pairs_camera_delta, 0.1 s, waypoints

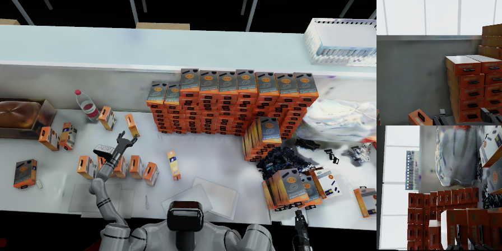R 520 413 1021, 8 -83 55, 1 55 83, 15. L -324 52 1194, 27 -68 68, 96 24 -14, 66. Camera 1352, 0 -49 -87

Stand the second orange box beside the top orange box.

R: position x=+3 y=-4 z=+1 rotation rx=+0.8 ry=-0.3 rz=+0.4 grip=+1
